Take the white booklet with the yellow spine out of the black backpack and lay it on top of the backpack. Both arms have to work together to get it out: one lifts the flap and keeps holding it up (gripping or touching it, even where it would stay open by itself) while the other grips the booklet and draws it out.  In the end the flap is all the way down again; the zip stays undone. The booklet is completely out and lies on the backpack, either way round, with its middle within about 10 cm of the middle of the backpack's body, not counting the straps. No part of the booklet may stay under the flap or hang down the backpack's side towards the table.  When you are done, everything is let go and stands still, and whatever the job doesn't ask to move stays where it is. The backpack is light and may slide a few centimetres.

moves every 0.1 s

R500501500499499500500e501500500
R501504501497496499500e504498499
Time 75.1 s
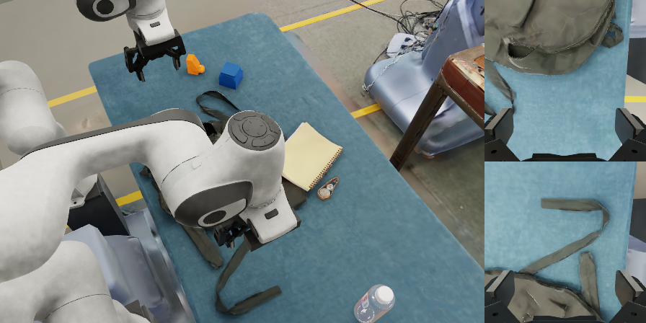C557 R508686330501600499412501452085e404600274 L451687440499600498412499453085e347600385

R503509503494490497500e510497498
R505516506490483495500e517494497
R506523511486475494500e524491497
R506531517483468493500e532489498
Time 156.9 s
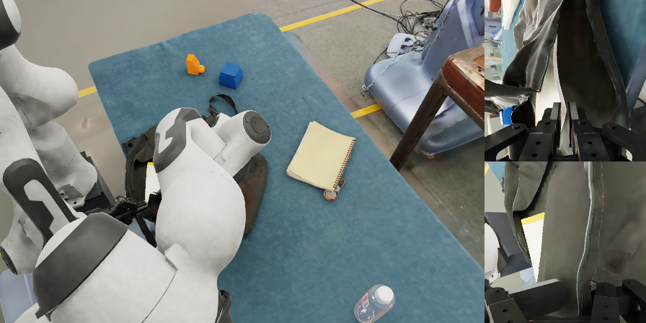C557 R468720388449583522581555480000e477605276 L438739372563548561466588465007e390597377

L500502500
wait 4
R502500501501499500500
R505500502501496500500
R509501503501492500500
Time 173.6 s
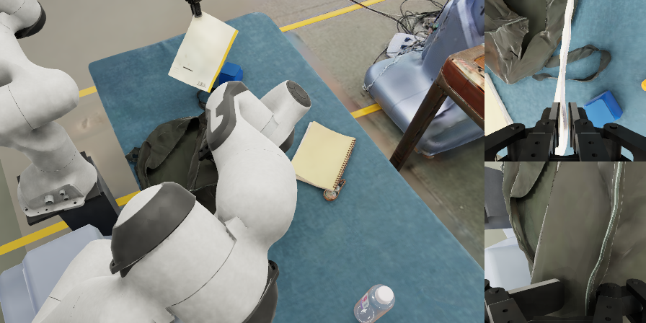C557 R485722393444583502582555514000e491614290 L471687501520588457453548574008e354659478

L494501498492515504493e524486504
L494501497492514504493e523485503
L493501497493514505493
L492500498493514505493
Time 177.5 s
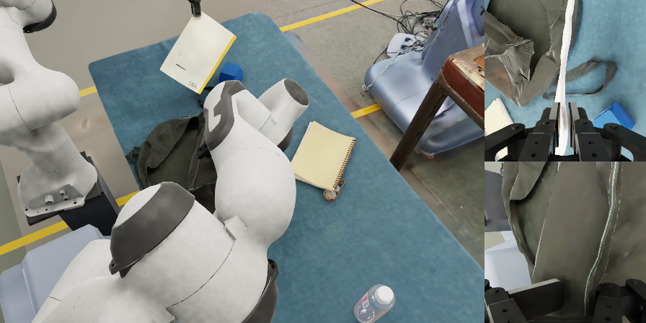C557 R484721395446584503584553514000e489612289 L470688502511583446463554576008e362655480

R476492495502500478500
R474495488501500473500
R475501482499500470500
R477510479498501469500
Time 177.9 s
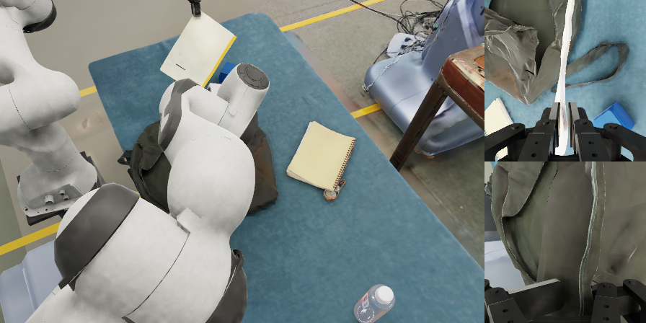C557 R476715398462592509592536516000e480605287 L470688502511583446463554576008e362655480

R477517477497502470500
R477525476497503471500
R476530476497503473500
R475536477497503474500
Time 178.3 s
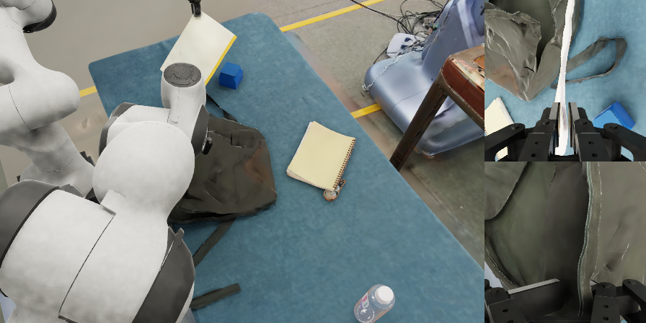C557 R467717396494599512599504514000e464597286 L470688502511584446463554576008e362655480

R475539477497503476500
R483535480497503482500
R487534481497503485500
R493532483497502487500
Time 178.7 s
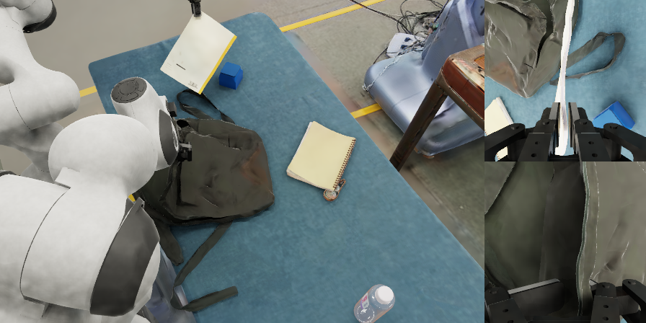C557 R459723394512598514598486512000e455594290 L470688502511584446463554576008e362655480

R495530483497502488500
R497527483496502491500
R498526483496502493500
R500525484496502494500
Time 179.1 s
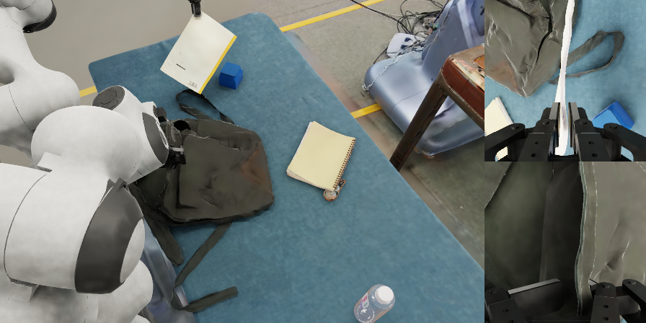C557 R456726394521597515597478511000e450594294 L470688502511584446463553576008e362655480

R500525484496501494500
R500525484496501494500
R499525484496501494500
R499525484496501494500
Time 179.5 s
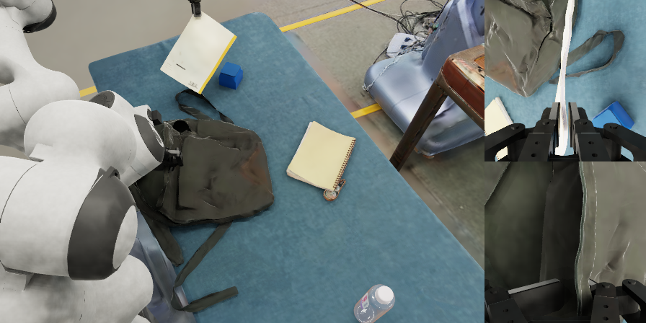C557 R455728393525596515596473511000e448593297 L470688502511584446463553576008e362655480

R500523484496501495500
R501521484496501496500
R503518484496501497500
R504517485496501498500
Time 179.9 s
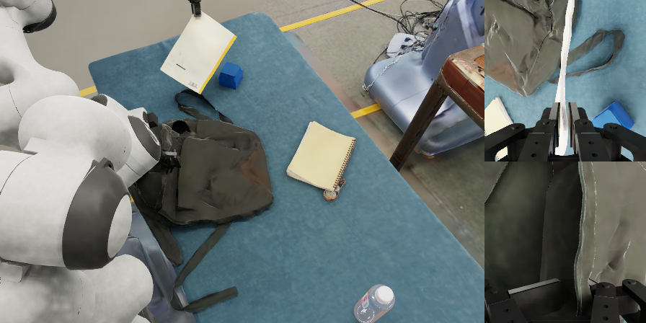C557 R454730393528595515595471511000e446593299 L470688502511584446463553576008e362655480

R505516485495501499500
R505516485495501499500
R504515486496501499500
R503512489497501499500
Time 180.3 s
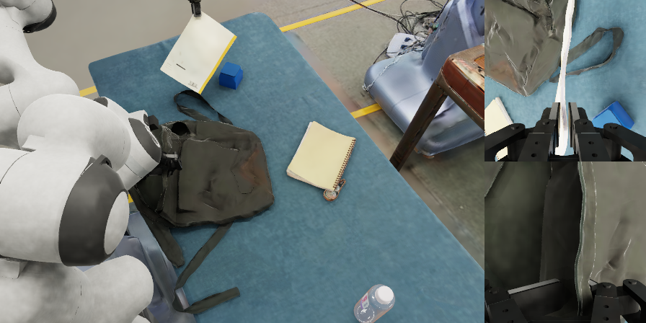C557 R454731392528595514595470511000e445593300 L470688502511584446463553576008e362655480

R503510489497501499500
R503508491497501500500
R502505494
R502502496
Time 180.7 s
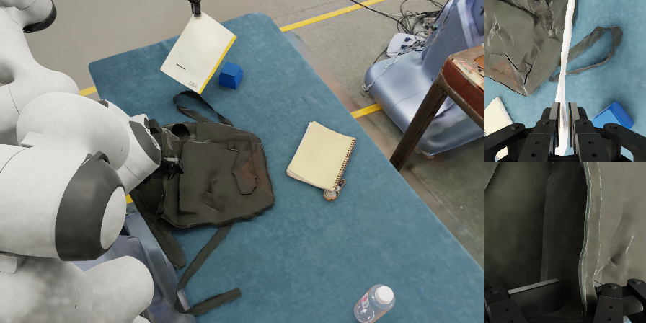C557 R455733390529595512595470512000e445593301 L470688502511584446463553576008e362655480

R502502496
R502502496
R501502497
R501501497
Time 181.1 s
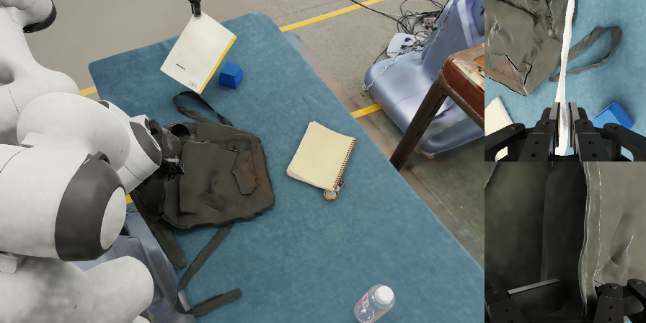C557 R455733390529595512595470511000e445593301 L470688502511584446463553576008e362655480

R501501498
hold
hold
hold
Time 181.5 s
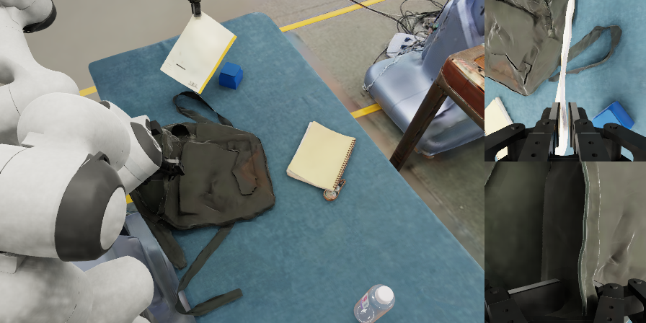C557 R455734389529595511595470510000e445593301 L470688502511584446463553576008e362655480

hold
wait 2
R503499500
R507499501
R514499501
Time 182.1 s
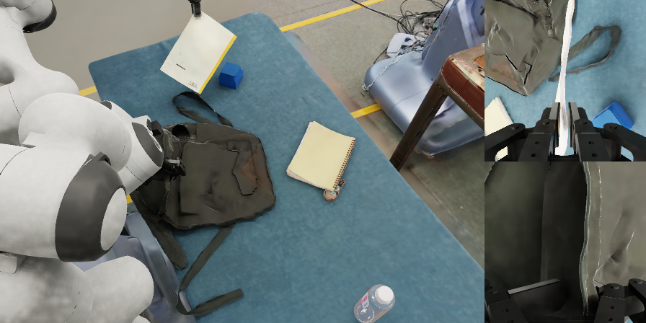C557 R456734389528595511595470511000e445593301 L470688502511584446463553576008e362655480

R519498501500499499500
R521498502
R521497504
R519496505502498499500
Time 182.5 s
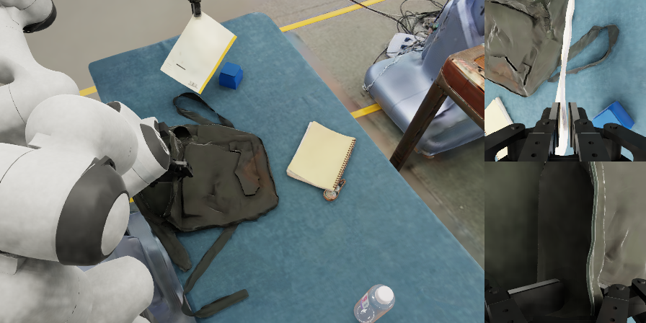C557 R460734388528595509595471511000e446593301 L470688502511584446463553576008e362655480

R516496506502498499500
R515496507502498499500
R515496507502498499500
R515496507502498499500
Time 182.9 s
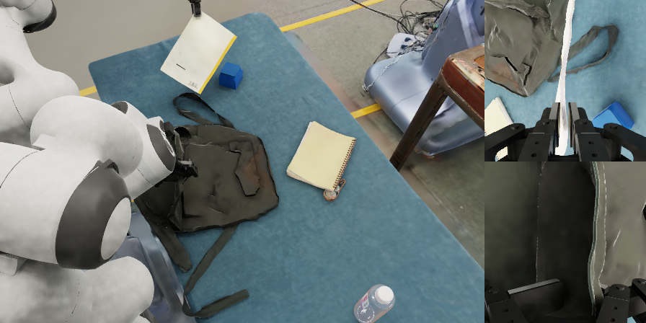C557 R463734388528596510595471512000e446593301 L470688502511584446463553576008e362655480

R515497507502498499500
R513497506502498499500
R509498506502498499500
R505498506502498499500
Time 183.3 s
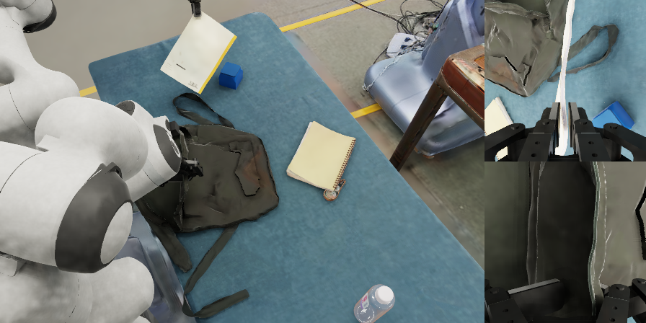C557 R467733388528596510595471512000e447594301 L470688502511584446463553576008e362655480

R503498506502498499540
R502499506502498499540
R501499506502498499540
R500498507502498499540
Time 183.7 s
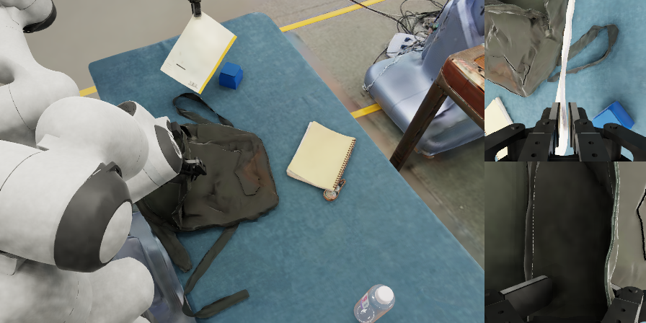C557 R467734388528596510595471512031e447594301 L470688502511584446463553576008e362655480

R499497507502498499540
R499496507502499499528
R499496506502499499515
R499496506
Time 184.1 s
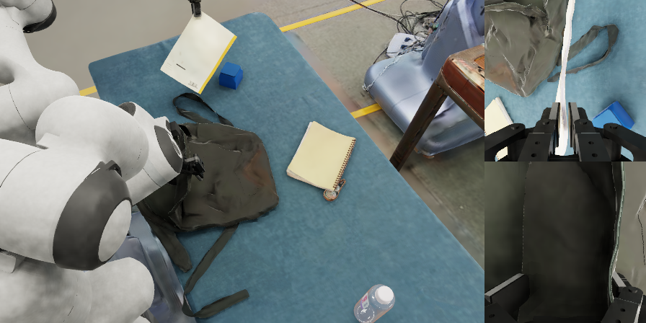C557 R467734389528595511594470514065e447594301 L470688502511584446463553576008e362655480

R500497504
R500497504
R500497504
R500497504
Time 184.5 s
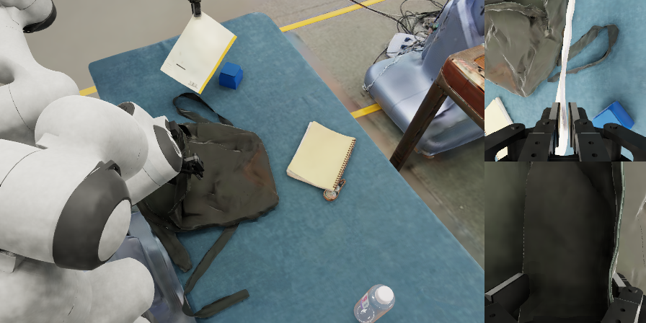C557 R467734389528595512594470514065e446594301 L470688502511584446463553576008e362655480

R501498503
R501499501
hold
hold
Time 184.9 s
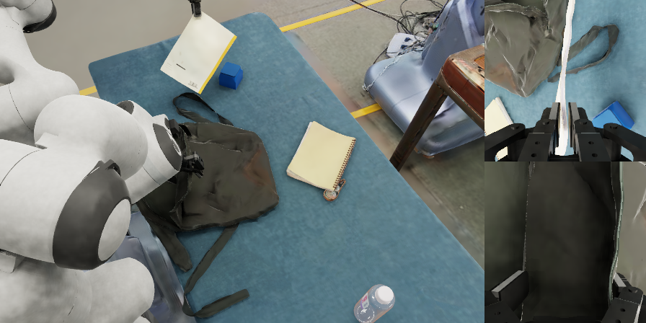C557 R467733390529595512594470514065e446594301 L470688502511584446463553576008e362655480

hold
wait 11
R495499497500501501510
R490497496500501501510
R479496495499501502520
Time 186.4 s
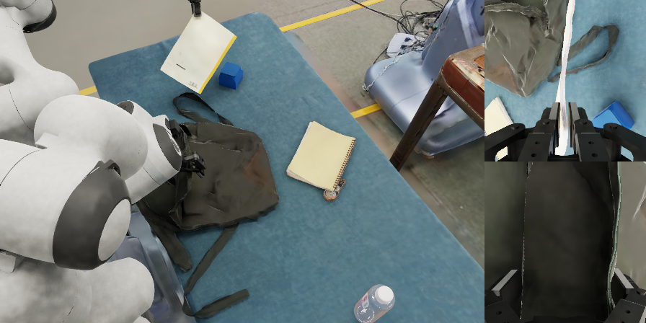C557 R467733389529595511594469513075e446594301 L470688502511584446463553576008e362655480

R467493495500500504511
R455492496500499506510
R448491496501500508500
R445492495501500511500
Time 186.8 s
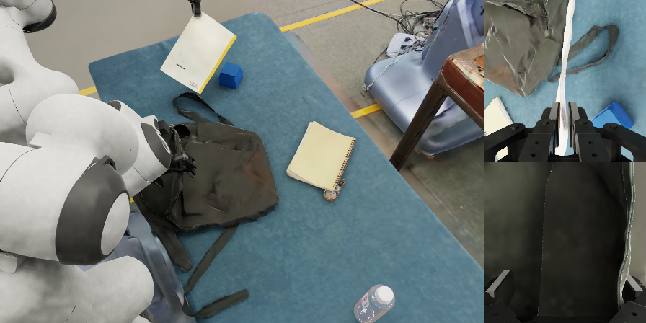C557 R459734389528595511595471514085e446593301 L470688502511584446463553576008e362655480

R445493493501501513500
R446495492500501514500
R448497493500500515500
R459496494500499513500
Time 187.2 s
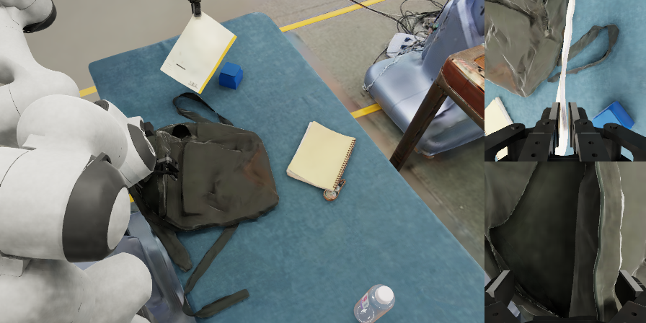C557 R447735388520597509597478512085e446593301 L470688502511584446463553576008e362655480

R463497496501498513500
R467497497501498513500
R468497498501498514500
R473497498501498512500
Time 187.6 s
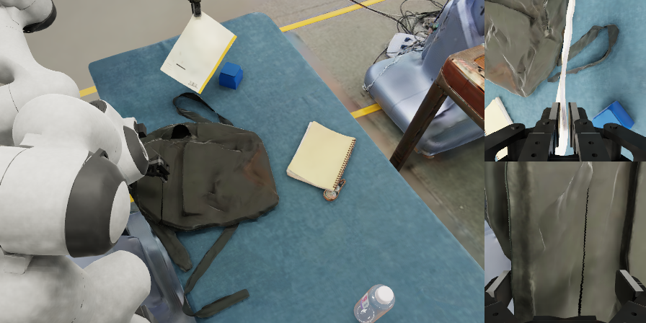C557 R440735387514599509598485512085e445593301 L470688502511584446463553576008e362655480

R475496499501498512500
R477496499501498511500
R478496499501498511500
R478497499502498511500
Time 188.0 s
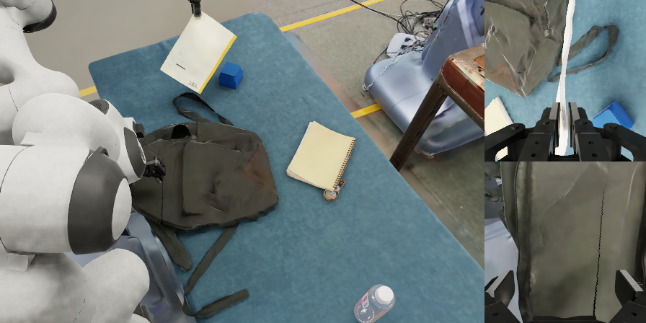C557 R437736387508599508599491511085e446593302 L470688502511584446463553576008e362655480

R478497499502498511500
R478497499501498511500
R481497499501497509500
R484496500502497508500
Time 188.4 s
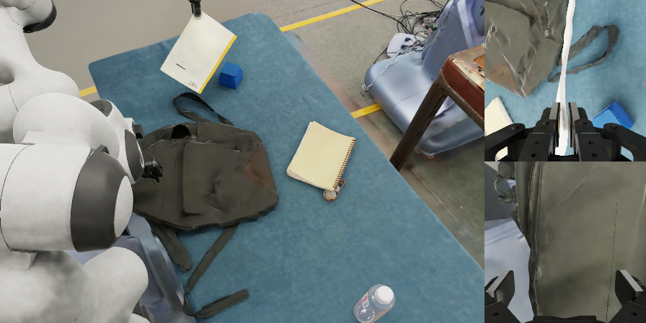C557 R434736387504600508599495512085e446594302 L470688502511584446463553576008e362655480

R486495500502498506500
R488495500502498506500
R488496499502498506500
R488496499502498506500
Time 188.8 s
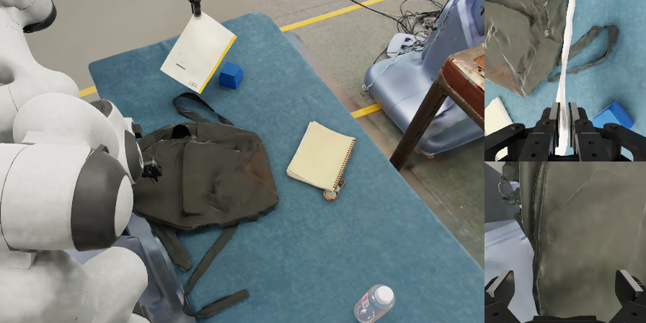C557 R433736388503600509599496512085e446594302 L470688502511584446463553576008e362655480

R489496498501498505500
R492496498501499504500
R494496498501499503500
R497496499
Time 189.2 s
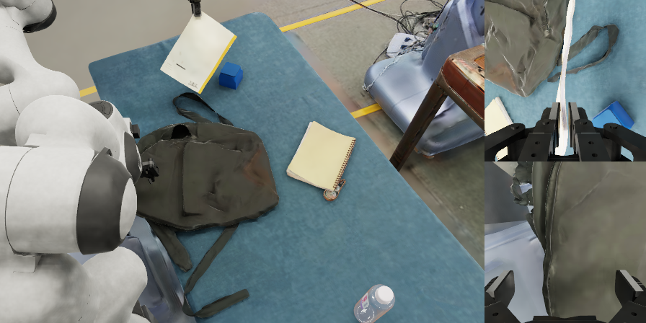C557 R431736387499600510599500514085e447594301 L470688502511584446463553576008e362655480

R499498499
hold
hold
R502501501
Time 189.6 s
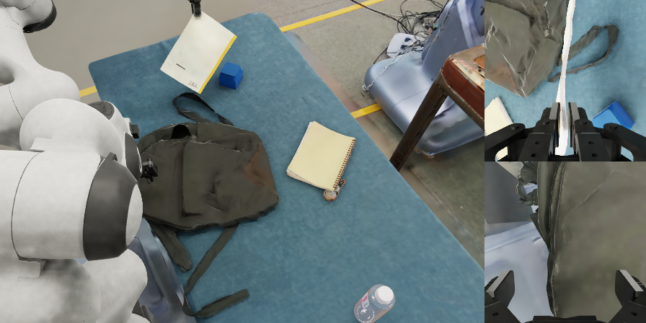C557 R430735387497599510599501514085e449594300 L470688502511584446463553576008e362655480

R502501501
R502501501
R502501501
R502501501
R502501501
R502501501
R500503502499500501489
R497504503499500503489
R493507504499499506472
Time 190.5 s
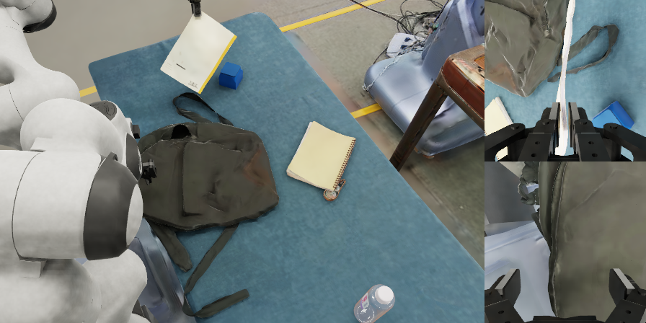C557 R430735387495599509599504514075e449594300 L470688502511584446463553576008e362655480

R489509507500499507481
R486510509500498508465
R486511509501498507479
R487511510501498507465
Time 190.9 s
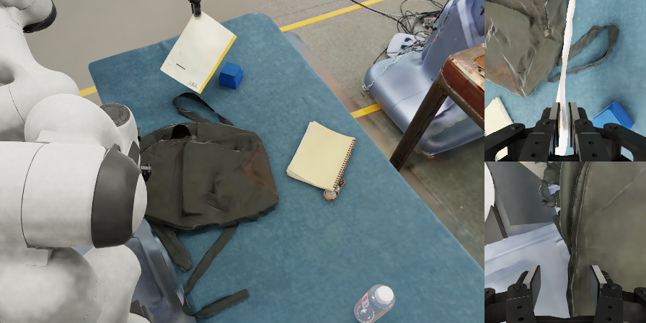C557 R425738387483598508598516515041e449594304 L470688502511584446463553576008e362655480

R489510512501498506479
R490509513501498506465
R490509515501498505479
R490514514501499504479
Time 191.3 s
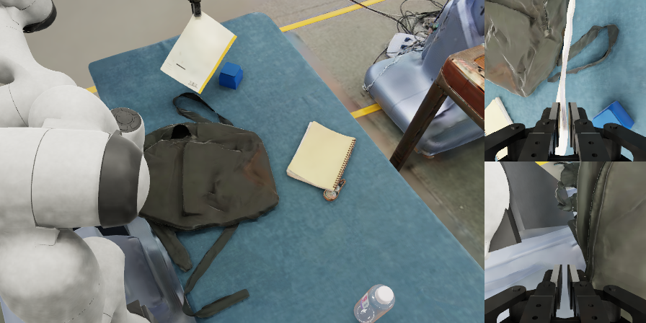C557 R422741388474596508596525516005e450596310 L470688502511584446463553576008e362655480

R490518512501499502493
R488525510
R484530507501501503500e634569526
R485532507501502506500e643579522
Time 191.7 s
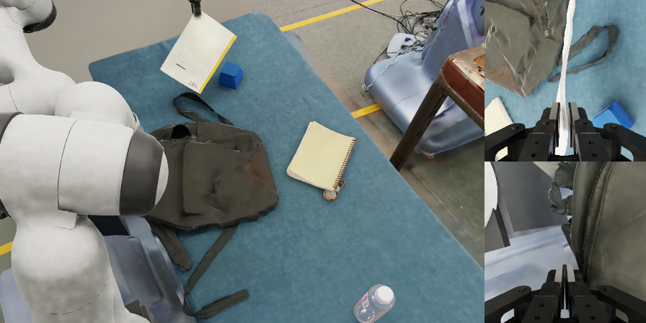C557 R422745389479598506596520520002e456599315 L470688502511584446463553576008e362655480

R488534507502503508500e638583520
R496532506501504508499e627582511
R506529506501504507499e613578502
R514524508501504506499e597572493
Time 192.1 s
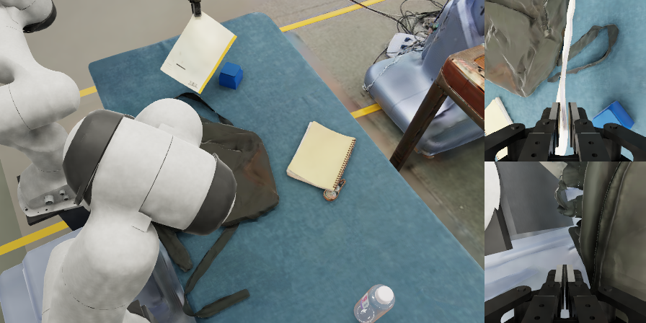C557 R420750389476597507595522521002e478610318 L470688502511584446463553576008e362655480

R520518508501505505499e580563485
R522511510500505505499
R520506511500504503499
R520504510
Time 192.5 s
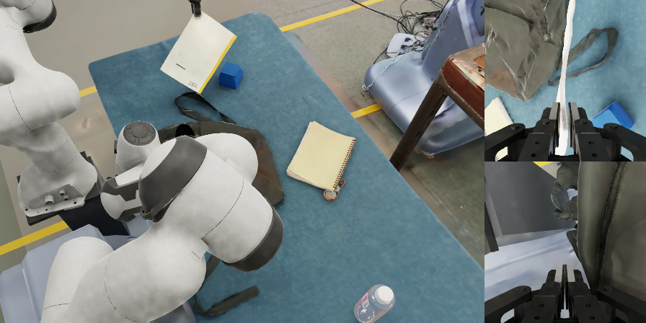C557 R423753389470595508594529517002e494622314 L470688502511584446463553576008e362655480

R518503509e522522488
R519503508500500496499e521521487
R520502508
R521503509
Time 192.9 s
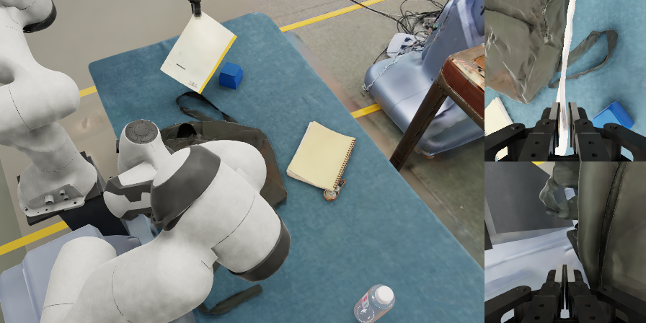C557 R425753390471595507594527519002e497625312 L470688502511584446463553576008e362655480

R522503509
R520504508e518521487
R517504507e516519489
R514503507
